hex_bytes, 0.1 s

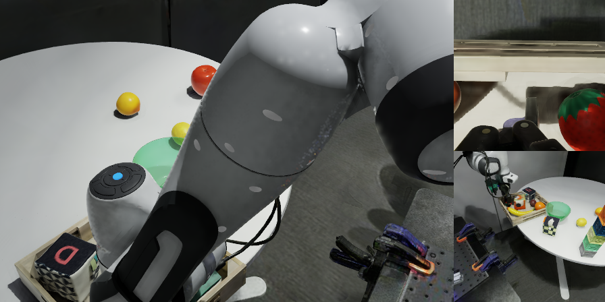R -135 794 454, 0 100 0, -69 0 -72, 59. Camera 830, 0 66 75, 100 0 0

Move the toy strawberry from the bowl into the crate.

8017FA71D8007FC7F94A4
